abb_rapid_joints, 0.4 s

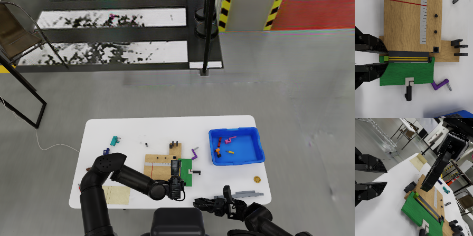R joints 11 -65 39 -110 -58 1 33, 229 -103 69, 19 91 -37, 71 -39 -58, 20. L joints 89 157 56 -125 143 -25 67, 340 -2 92, 34 -4 -94, -1 -100 3, 21. Camera 55 -30 1339, 49 2 -87, 1 -100 -2
T_ROB_R: MoveAbsJ [10.6,-65.3,39.0,-109.5,-58.3,0.6,33.3], vmax, fine, tool0;
T_ROB_R: g_MoveTo 20.0;
T_ROB_L: MoveAbsJ [89.4,156.9,56.0,-124.6,142.8,-25.1,66.6], vmax, fine, tool0;
T_ROB_L: g_MoveTo 21.3;

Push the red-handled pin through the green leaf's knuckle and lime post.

T_ROB_R: g_MoveTo 20.5;
T_ROB_L: MoveAbsJ [88.5,155.1,55.1,-125.5,141.8,-22.7,65.3], vmax, fine, tool0;
T_ROB_L: g_MoveTo 39.3;
